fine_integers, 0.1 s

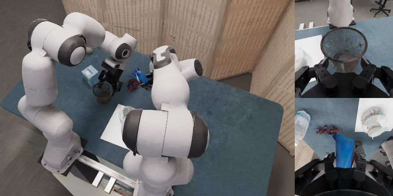R 393 -21 235, 1 70 -71, -100 1 0, 50. L 325 192 96, -71 18 -68, 25 97 -1, 80. Camera -245 -315 1249, 47 21 -86, 42 -91 0
39274,-2057,23528,-17561,17699,7206,5039,32536,19167,9593,-2951,-22986,-1143,7959

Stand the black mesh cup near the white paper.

39415,-2075,23627,-17539,17667,7230,1018,32579,19507,6728,-3051,-22880,-1216,3938
